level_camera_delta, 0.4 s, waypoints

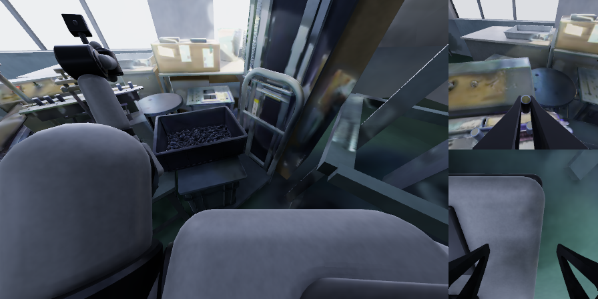R 259 766 91, -1 100 0, 100 1 0, 89. L -426 116 527, -50 20 84, 86 2 51, 12. Base. Camera 505, 0 72 70, 100 -1 0

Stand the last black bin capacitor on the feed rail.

R500500500 L496515492498495497488 B500500500
